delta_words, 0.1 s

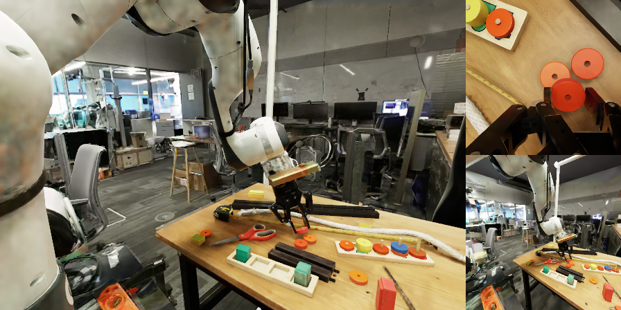R 190 361 626, 31 90 -32, -95 26 -20, 35. Camera 395, -1 21 98, 100 3 0

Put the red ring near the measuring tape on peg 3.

R left 6 up 31 near 3 tipaway 1 cw 6 close 35
